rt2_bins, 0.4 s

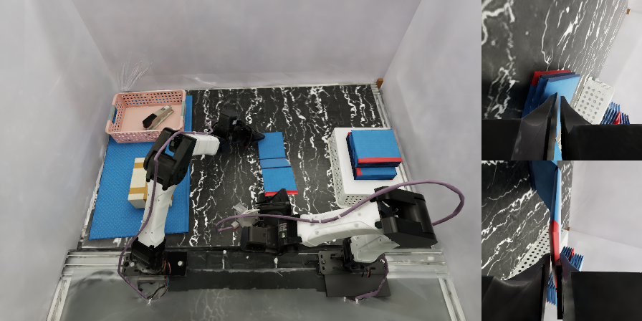R 172 -92 152, 94 8 -34, 34 2 94, 8. L 473 -40 34, 57 -61 -54, 37 -40 84, 0. Camera -200 -12 960, 52 4 -85, 0 -100 -5

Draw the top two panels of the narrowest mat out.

0 121 128 110 128 128 128 255 128 128 128 128 128 128 255
